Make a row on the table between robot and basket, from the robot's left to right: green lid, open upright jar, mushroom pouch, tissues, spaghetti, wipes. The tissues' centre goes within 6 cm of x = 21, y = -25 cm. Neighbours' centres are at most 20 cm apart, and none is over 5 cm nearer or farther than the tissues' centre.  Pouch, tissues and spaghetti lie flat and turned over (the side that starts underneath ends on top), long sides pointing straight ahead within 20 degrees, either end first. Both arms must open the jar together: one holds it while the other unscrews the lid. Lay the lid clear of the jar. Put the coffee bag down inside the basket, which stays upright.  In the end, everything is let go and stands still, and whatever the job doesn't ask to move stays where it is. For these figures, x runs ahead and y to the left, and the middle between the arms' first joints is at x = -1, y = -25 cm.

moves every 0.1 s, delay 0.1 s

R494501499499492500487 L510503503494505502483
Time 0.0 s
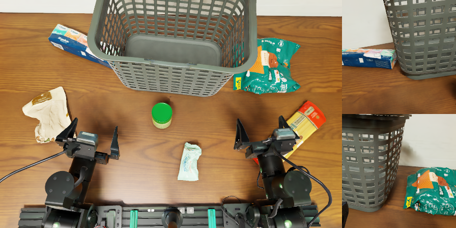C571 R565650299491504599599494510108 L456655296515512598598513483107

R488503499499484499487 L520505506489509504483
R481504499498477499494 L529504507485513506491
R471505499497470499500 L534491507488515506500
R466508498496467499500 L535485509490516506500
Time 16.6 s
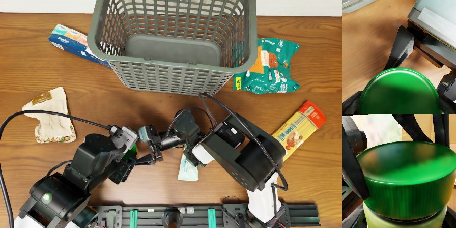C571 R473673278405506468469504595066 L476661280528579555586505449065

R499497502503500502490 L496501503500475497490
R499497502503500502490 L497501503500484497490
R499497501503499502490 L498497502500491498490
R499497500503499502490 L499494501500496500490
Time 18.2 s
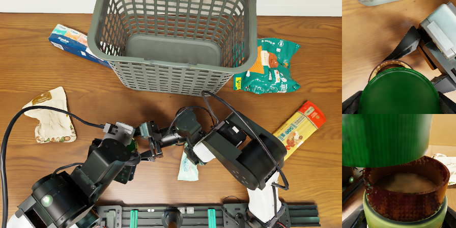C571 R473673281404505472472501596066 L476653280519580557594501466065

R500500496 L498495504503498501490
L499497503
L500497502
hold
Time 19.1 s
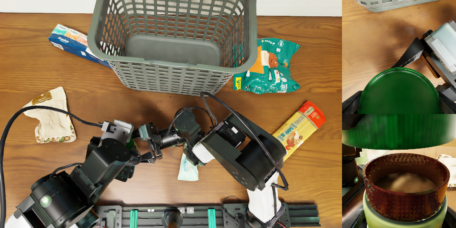C571 R472672280405505470470501595066 L475651280516579559595504468065

L477481493495500509490
L473493494496502508490
L466507492494502508490
L464512488493504508490
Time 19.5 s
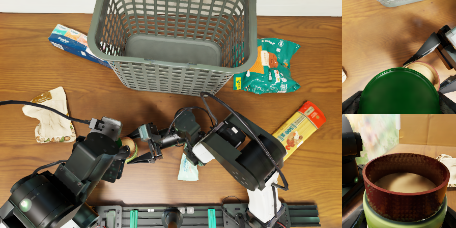C571 R472672280405505470470501595066 L465646279506583556596511473065

L466515487493507506490
L466521486491508505490
L468526485490510504490
L473528485490513502490
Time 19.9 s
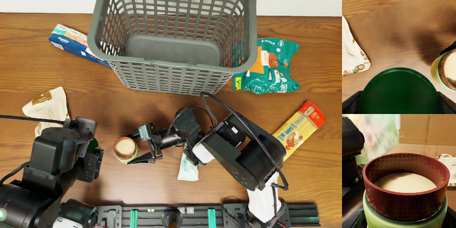C571 R473673280405505470470501595066 L449648278497585553597516479065

L477528487491515500490
L479528489492516498490
L480529491493517496490
L479531494493517494490
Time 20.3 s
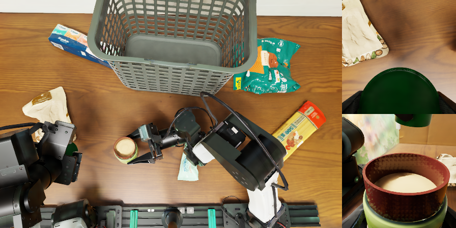C571 R473673280405505470470501595066 L436653275495589546596516478065

L489526496495517494490
L489525500498517493490
L484525502500515492490
L479528501499512491490
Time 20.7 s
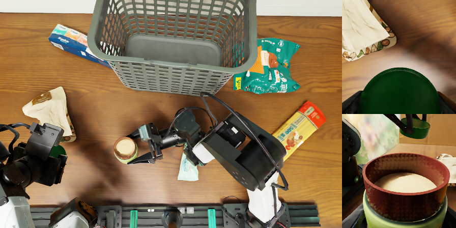C571 R473673280405505470470501595066 L428659275501591541595512471065

R485501499 L481530502501513490490
R470502497500501500490 L482529504504512490490
R458503498501502500490 L482528505506511489490
R467506504500504499490 L493520503506510490490
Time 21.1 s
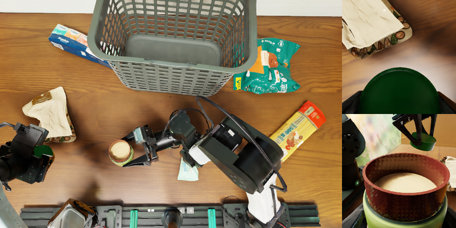C571 R466671276405505468468499595066 L415670276513592537594501465065

R468510507499505498490 L494520505509509491490
R463509507499505498490 L490521509513507491490
R454507505499505499490 L486527510514506489490
R466507504499504499490 L495519507512506490490
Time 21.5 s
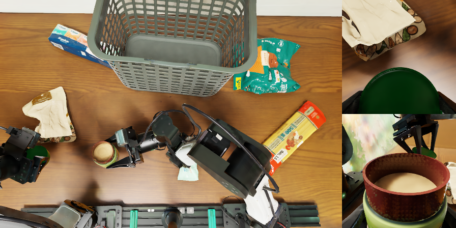C571 R454672276405506470470499595066 L408678277521589541592496460065

R466509506499505498490 L501518507514504493490
R462510507498505498490 L501519508517503496490
R454509505499505499490 L505527506518501494490
R466509504499504499490 L513522502514501491490
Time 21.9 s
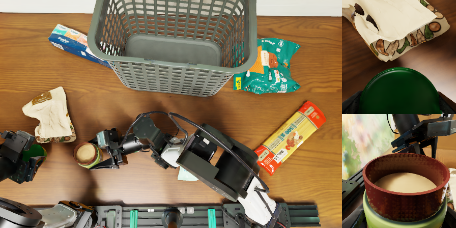C571 R445672275404508472472499596066 L403685279522584549591501458065

R470518505498505498490 L516517501510501492490
R472525507498506498490 L514513502508501494490
R472530506498505498490 L515514500506501494490
R475529504498504497490 L516514499505501494490
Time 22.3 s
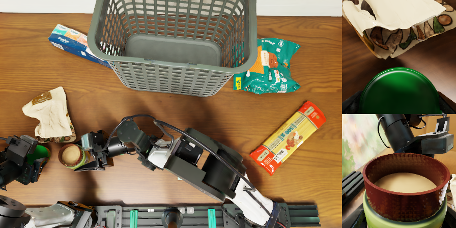C571 R435675275404508475475498597066 L403691280524581554590502457065

R482520505498504498490 L515509498505500494490
R489517506499503500490 L515505498504500494490
R493518506 L514502498504500494490
R495521506 L513501499504500495490
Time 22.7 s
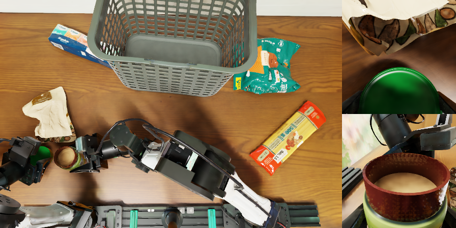C571 R431681274403510477477499597066 L404694280525580554590501457065

R495520505 L513501499504500495490
R495516505 L513501499504500495490
R495513505 L511500499504500496490
R495514504 L507499500503500497490
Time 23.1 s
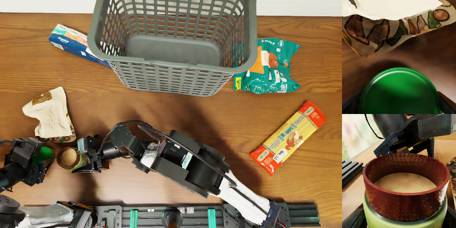C571 R431685275403510477477499597066 L406694279527578556590499457065

R496515504 L504499500
R496513504
R496509504
R496506504
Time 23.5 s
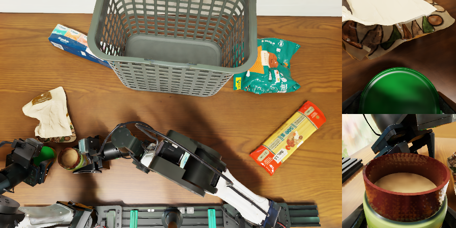C571 R431687275403511477477500597066 L407694280528577558590500457065

R496505504
R496506504
R496506504
R497506503
R499505502
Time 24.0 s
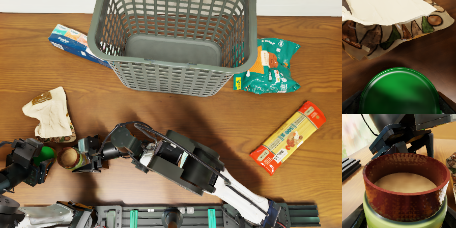C571 R430688275403510478477499597066 L407694280528577558590499457065

R499501501
hold
R500499501499501500520 L500501500500500500518
R500500501500501499520 L500500500500500500518
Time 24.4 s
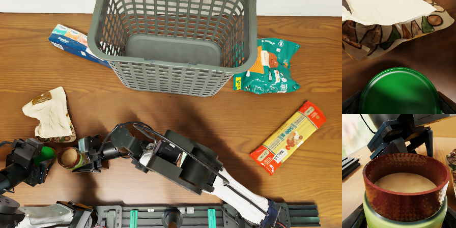C571 R430688275403510478478500597067 L407694280528577558590499457066

R500501500500501499517 L500500500500500500516
hold
R501502499 L499494498
R501502499 L498488496
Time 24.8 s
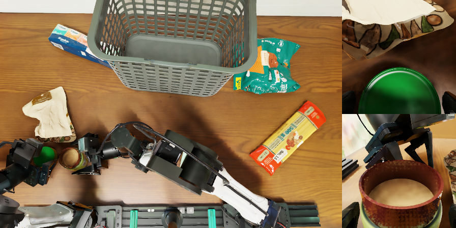C571 R429688276403509479479500598085 L407694279529577557590498457082

R514495501500500499523 L496482496
R528489504499500499523 L490477498501501505500
R539482506499500499511 L485475500502501507500
R528473510 L485480501502501507500
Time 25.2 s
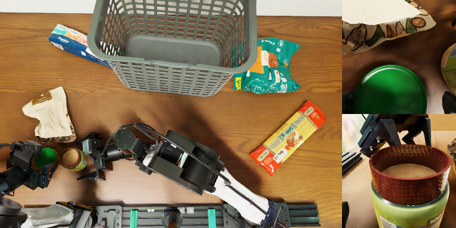C571 R436691275403514479480504598107 L409690277532576557590493458082

R521471510500504502500 L485472499501500505526
R519477505498508500500 L486462496499499503526
R521481504496511497500 L482452494499498504512
R515483506497510498500 L482464497500499507500
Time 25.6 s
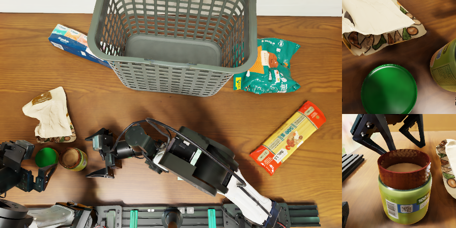C571 R442686277402514483484505599107 L409682275534575556591489459107

R516483508496512498500 L487465500498498504500
R520486508494514496500 L495461502496497499500
R524487508493515495500 L496453504494494497500
R517486508495512498500 L493465505496495500500
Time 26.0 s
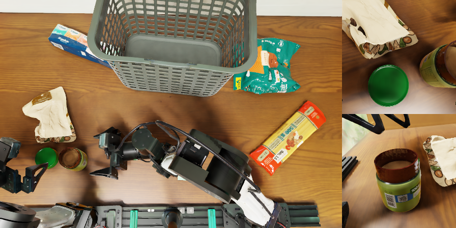C571 R448683279402520496498511599107 L407669274536576555591483463107

R518486507495512498500 L506474509495494499500
R523490507493514496500 L522478512493494494500
R527489506492515495500 L531475514492493492500
R528485507493516496500 L535482512493492491500
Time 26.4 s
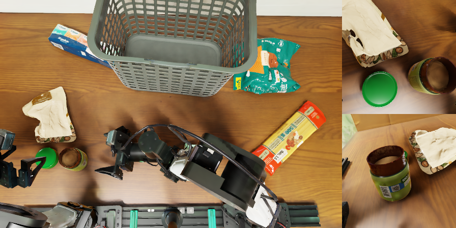C571 R454682280403524506510516598107 L411663277538576552592477468107

R529486506493516496500 L538490510494492491500
R530488506493516496500 L543496508494492489500
R522491505495512498500 L531497506495493492500
R523491505495512498500 L531497506496493492500
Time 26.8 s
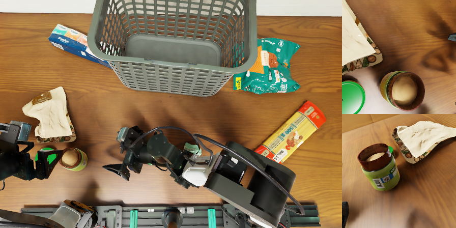C571 R463678282407531520527522594107 L425661280543576548590465475107

R527494504493513496500 L535499506496494492500
R532491504492514496500 L544499505496494490500
R524489504495511499500 L532498504497494492500
R527490505495513499500 L532495504496493491500
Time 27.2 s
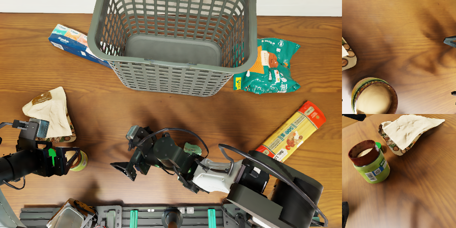C571 R470677283411537527538526589107 L435662280547575546588459478107

R534495506493515496500 L536493505496494490500
R538494506493516496500 L540491504495494489500
R540489508493517498500 L526492503496494491500
R545491510492518497500 L513495502497494493500
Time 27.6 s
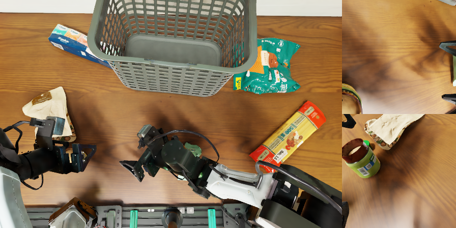C571 R479676283417544535550529581107 L446661281551574545586452482107

R542493510493517497500 L505497502498496496500
R541492510493518498500 L504497502
R544494509493518497500 L503497502
R544496509493518497500 L503497502
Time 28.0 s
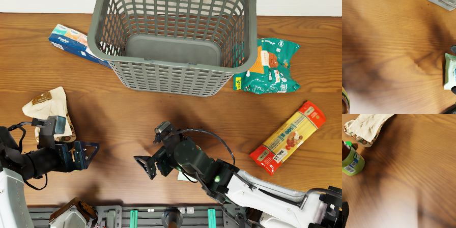C571 R491673284427553543564532569107 L448660282552573544584447487107

R544494509494518498500 L502497502
R546496508493517498500 L501498501
R546496508493517498500
R546496508493517498500
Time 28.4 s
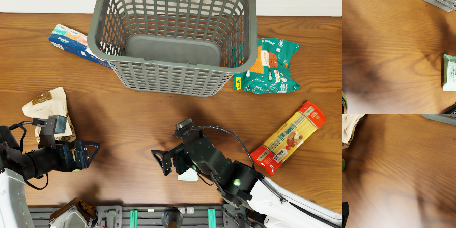C571 R506671286438560551577533554107 L448660282553572545584447487107

R545497507493517497500
R545494508494517498500
R543490509495516499500
R541485510496515500500
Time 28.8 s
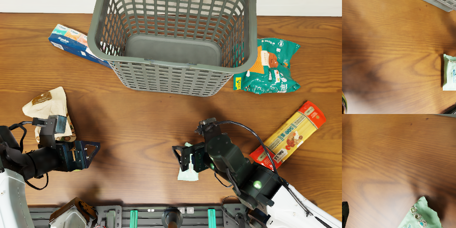C571 R522673286453570554588532536107 L448660282553572545584447487107

R539484509496514500500
R524486507498509501500
R524487506498508501500
R530489505496509500500
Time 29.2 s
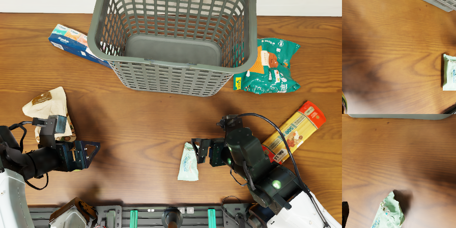C571 R536670289466575556594530517107 L448660282553572545584447487107

R538488506495511499500
R525488505498506500500
R525488505499505500500
R530490504497506499500
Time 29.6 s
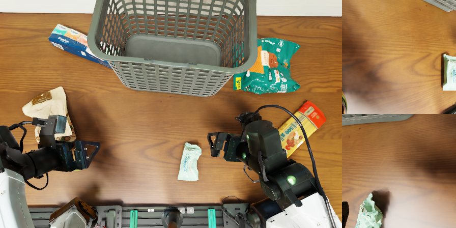C571 R547669290475580555596528502107 L448660282553572545584447487107

R537489505496508498500
R525489505499504499500
R525491505498504499500
R531495504496506499500
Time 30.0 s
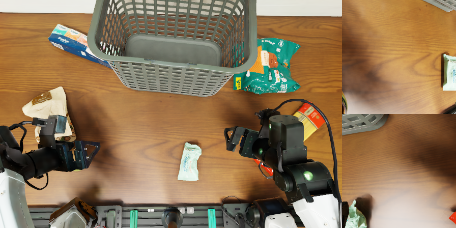C571 R559666291484583554596526488107 L448660282553572545584447487107

R538494505495508498500
R526494504497504498500
R526494505497504498500
R532495505496507498500
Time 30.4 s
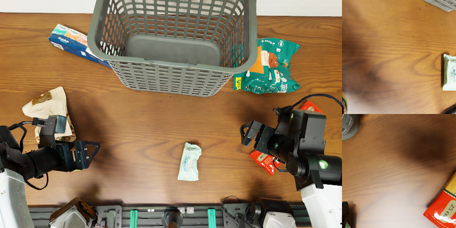C571 R571666292493587550594522475107 L448660282552572545584447487107

R540496505494510498500
R527497504496505499500
R527498504496506498500
R532499504495508497500
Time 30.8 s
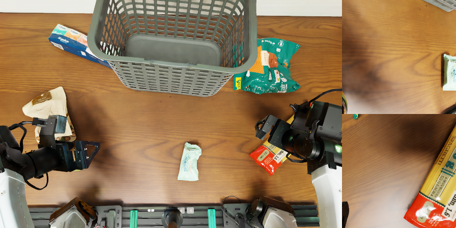C571 R582666293500591542591518462107 L448660282552572545584447487107

R539499505495511497500
R542503505493513497500
R543506505492515496500
R537506504493513496500
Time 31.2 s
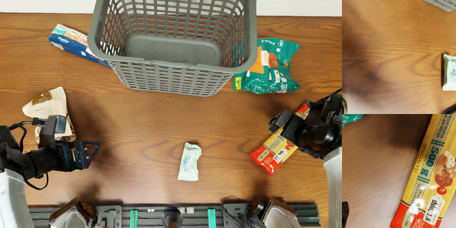C571 R593668295506593535585514449107 L448660282552572545584447487107

R536512504492515496500
R534514506493517496500
R530514506494516497500
R523515504496513497500
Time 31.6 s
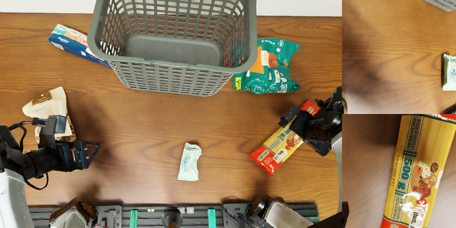C571 R602673296512596524578506437107 L448660282552572545584447487107

R518514504498510497500
R514514503499508498500
R510514501498507499500
R508513499498506499500
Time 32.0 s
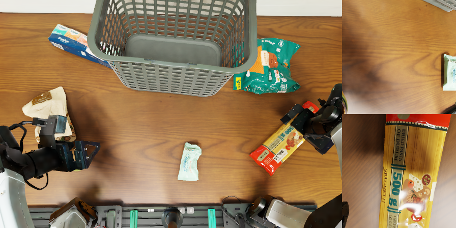C571 R607677298517597520572502431107 L448660282552572545584447487107

R507513497498506500500
R506513497498505500500
R505514496498505500500
R504515496497505500500
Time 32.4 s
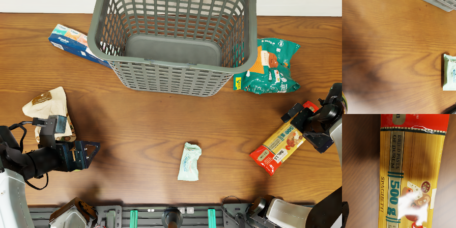C571 R609679299518597519570501428107 L448660282552572545584447487107

R503514494497504500500
R502512494497503501500
R501509494
R501507494
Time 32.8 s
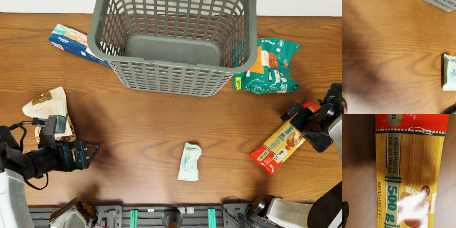C571 R609682299518597517568500427107 L448660282552572545584447487107

R501506494
R501506495
R501506495
R501504496
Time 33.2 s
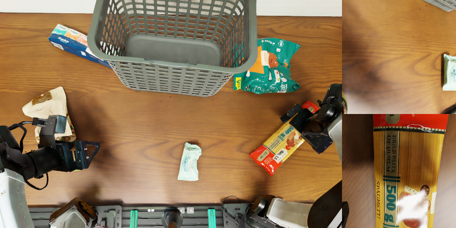C571 R609683299518597516568500426107 L448660282552572545584447487107

R501502497
hold
hold
hold
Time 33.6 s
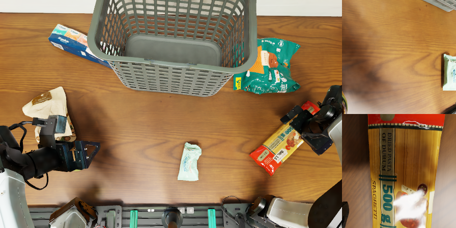C571 R609683298518597516567499426107 L448660282552572545584447487107

hold
R502511502
R503521503
R503529502
R503531501498501501500
R503525501
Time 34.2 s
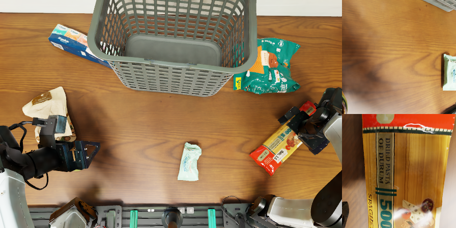C571 R611690300519597517567500425107 L448660282552572545584447487107

R502520500
R501511500
R500505500
R499503499500499500460
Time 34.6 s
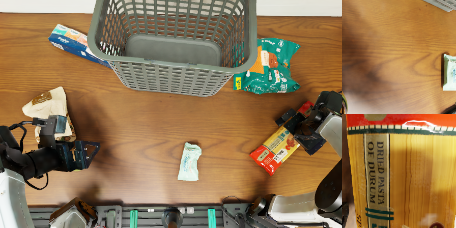C571 R612696300519597516566500425107 L448660282552572545584447487107

R499503499500499500460
R499503497499500500460
R499502496498500500460
R499502496498500500460
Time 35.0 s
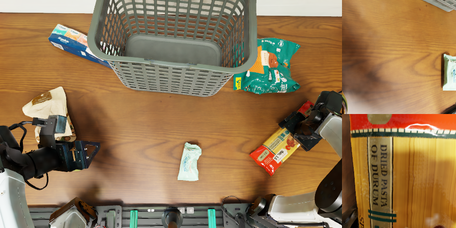C571 R612696301519597517566501425079 L448660282552572545584447487107

R499502497498500500460
R499502497
R499502497
R499502497
R499502497
R500497498
R500493498
R501482499
R502472499
R503458503
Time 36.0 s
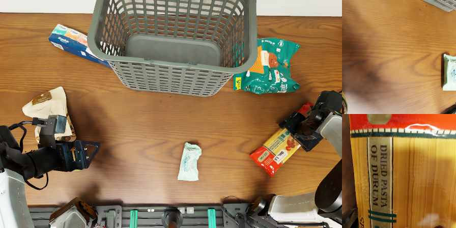C571 R611695299518597514566498425079 L448660282552572545584447487107

R506446510506499498490
R510450519510499496490
R514456528515499494490
R514463529515499494490
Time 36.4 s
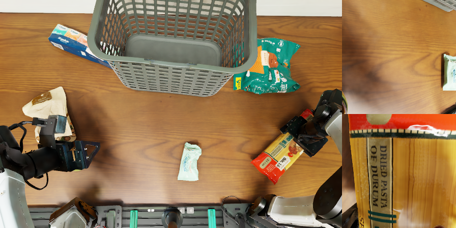C571 R609690293514599504566493425079 L448660282552572545584447487107

R512468524513499495490
R511468524513499495490
R511468524513499495490
R509471522512499496490
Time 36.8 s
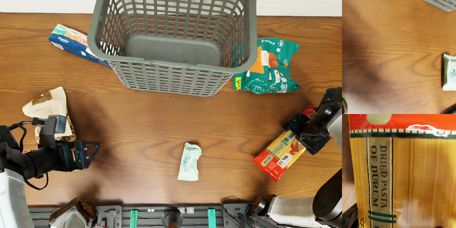C571 R611686296517598509565495425079 L448660282552572545584447487107

R505481515508499498490
R501493507504499500490
R499499503
R499500501
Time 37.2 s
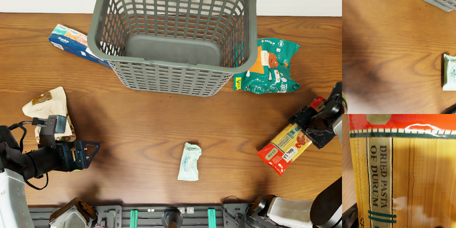C571 R613682300519597515566499425079 L448660282552572545584447487107

hold
hold
hold
R487494498506500503490
